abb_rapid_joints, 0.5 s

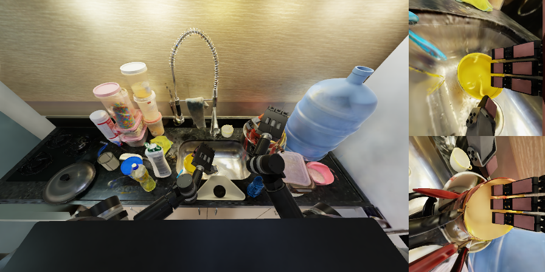R joints 125 -96 -117 -88 -78 60 70, 673 -316 199, 93 36 -10, 33 -92 -23, 38, tips -22 92 161, -34 130 158, -38 151 134, -35 170 108. L joints 51 109 144 52 57 -37 131, 573 11 -66, 26 -56 -78, -89 -46 3, 39, tips -19 -99 157, -32 -139 155, -36 -159 130, -36 -176 103. Torso joints 12. Base. Camera 110 2 724, 67 -1 -74, -1 -100 0
T_ROB_R: MoveAbsJ [124.5,-96.2,-116.7,-87.8,-77.9,60.2,70.4], vmax, fine, tool0;
T_ROB_R: g_MoveTo 37.7;
T_ROB_R: Set_thumb [-22.3,92.2,160.6];
T_ROB_R: Set_index [-34.0,130.0,158.4];
T_ROB_R: Set_middle [-37.6,150.7,134.2];
T_ROB_R: Set_ring [-34.6,169.7,108.0];
T_ROB_L: MoveAbsJ [51.2,108.5,143.5,52.1,57.1,-37.0,131.4], vmax, fine, tool0;
T_ROB_L: g_MoveTo 39.4;
T_ROB_L: Set_thumb [-18.7,-99.3,157.2];
T_ROB_L: Set_index [-31.8,-138.7,155.4];
T_ROB_L: Set_middle [-36.0,-158.6,130.4];
T_ROB_L: Set_ring [-35.6,-175.8,102.7];
Set_torso [12.0];
Set_base [0.0,0.0,0.0];

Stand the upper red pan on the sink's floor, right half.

T_ROB_R: MoveAbsJ [126.1,-96.1,-118.4,-81.6,-79.7,61.0,76.1], vmax, fine, tool0;
T_ROB_R: g_MoveTo 37.3;
T_ROB_R: Set_thumb [-22.5,92.0,161.0];
T_ROB_R: Set_index [-34.6,129.5,158.0];
T_ROB_R: Set_middle [-37.5,151.0,134.4];
T_ROB_R: Set_ring [-34.4,170.1,108.3];
T_ROB_L: MoveAbsJ [54.0,102.5,138.4,74.9,40.7,-43.8,153.8], vmax, fine, tool0;
T_ROB_L: g_MoveTo 38.8;
T_ROB_L: Set_thumb [-19.0,-99.3,157.0];
Set_base [0.0,0.0,-0.1];
